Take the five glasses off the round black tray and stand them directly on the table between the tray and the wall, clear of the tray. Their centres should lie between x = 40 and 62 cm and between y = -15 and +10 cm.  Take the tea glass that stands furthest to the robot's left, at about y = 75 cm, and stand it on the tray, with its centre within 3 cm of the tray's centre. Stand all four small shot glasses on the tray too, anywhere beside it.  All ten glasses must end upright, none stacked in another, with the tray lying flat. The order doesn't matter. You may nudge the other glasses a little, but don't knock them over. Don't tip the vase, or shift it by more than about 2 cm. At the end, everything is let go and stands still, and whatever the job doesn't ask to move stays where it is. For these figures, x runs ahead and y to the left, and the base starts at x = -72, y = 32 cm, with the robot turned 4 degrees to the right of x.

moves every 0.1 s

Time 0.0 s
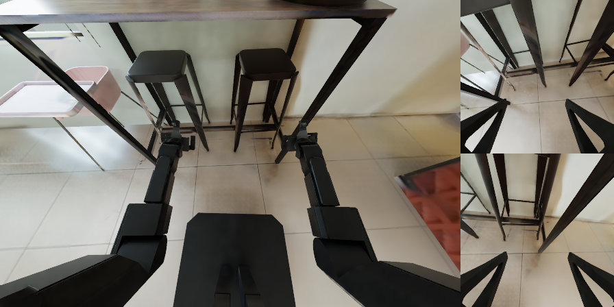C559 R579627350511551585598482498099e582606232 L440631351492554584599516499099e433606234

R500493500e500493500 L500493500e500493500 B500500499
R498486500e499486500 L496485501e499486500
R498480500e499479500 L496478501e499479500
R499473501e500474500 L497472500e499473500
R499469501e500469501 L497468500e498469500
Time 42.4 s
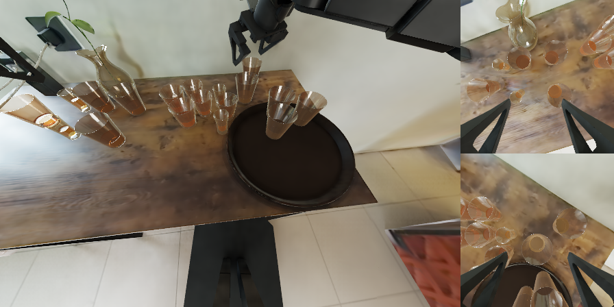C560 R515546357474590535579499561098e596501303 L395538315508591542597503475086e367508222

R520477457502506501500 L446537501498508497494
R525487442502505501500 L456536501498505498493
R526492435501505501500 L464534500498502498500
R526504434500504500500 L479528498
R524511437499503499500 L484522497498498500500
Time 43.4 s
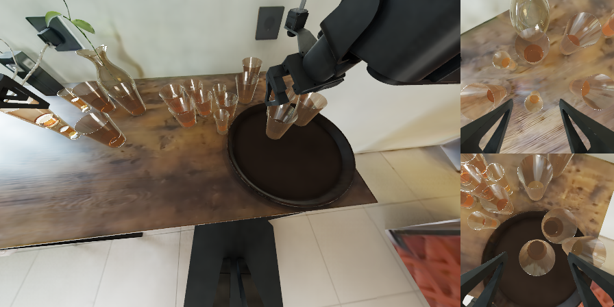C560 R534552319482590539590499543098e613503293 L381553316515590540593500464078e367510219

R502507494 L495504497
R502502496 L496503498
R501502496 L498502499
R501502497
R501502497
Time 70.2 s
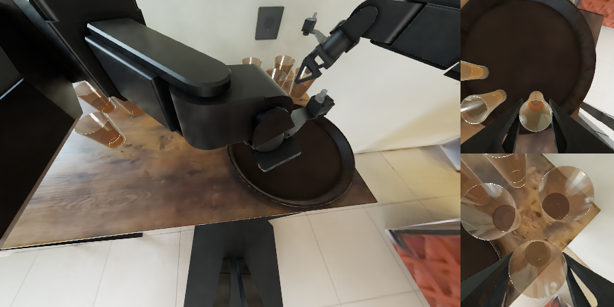C560 R563564365468591527564499577076e621512287 L526566286539591515536500407043e444508313

R500502498 L501508495
R500502498 L501506495
R500502498 L502502496
R500502498 L502501496
L502500496
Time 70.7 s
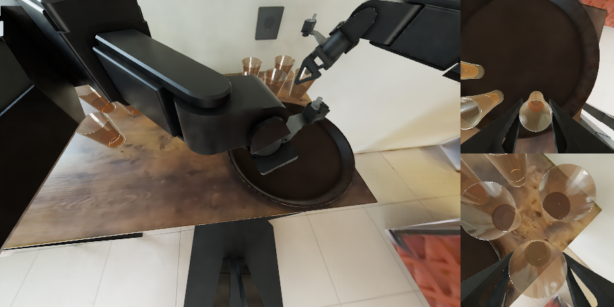C560 R563565365468591527564499577076e621512287 L526569286539591514535499406043e444510314

L502499496
L502499496
L502499497
L501499497
L501499498
L500498498
L500498498
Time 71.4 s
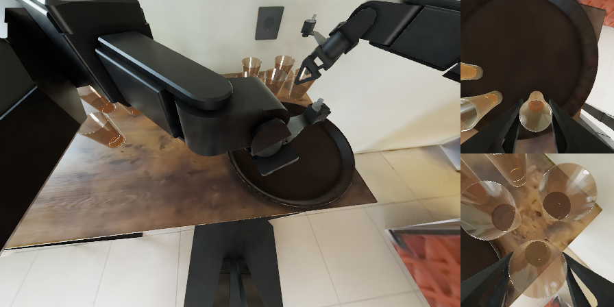C560 R563565365468591527564499577076e621512287 L526569285539591514535499406043e445510314

hold
hold
hold
hold
R500499500500500500524 L500499500500500500530
R500499500500500500524 L500500500500500500530
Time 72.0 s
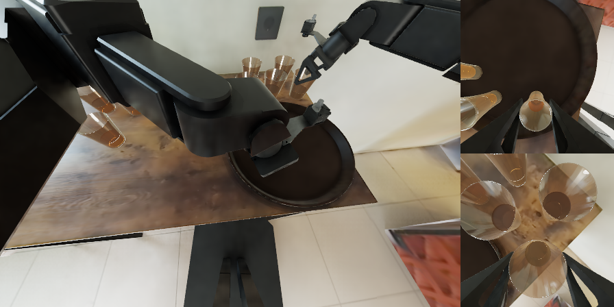C560 R563565365468591527564499577085e621512287 L526569285539591514534499406054e445510314

R500499500500500500523 L500499501500500500528
R500499500500500500506 L500499500500500500509
hold
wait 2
R499486502501500501500 L503487502501500499500
R499474504503500501500 L506474504502500497500
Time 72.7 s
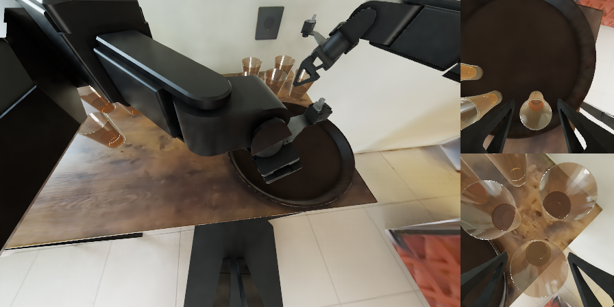C560 R563565365469591527564499577098e621512287 L527567285540591514534499406072e444509314

R499459505503500501500 L506459505503500496500
R499444506504500502500 L504453503503500497500
R492445505504502501500 L497452503502500497500
R486454501502505500500 L491455503501499498500e480479492
R465468494501508500493 L473464509502496498500
